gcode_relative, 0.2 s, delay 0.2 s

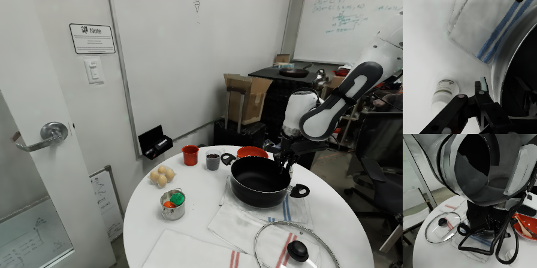R 560 -238 95, -2 3 -100, 60 80 1, 37. Camera 446 528 617, 53 -72 -45, -80 -60 1

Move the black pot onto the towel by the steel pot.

G91 G1 X-0.5 Y0.0 Z-4.0 A0.0 B0.0 C0.0 S37.1
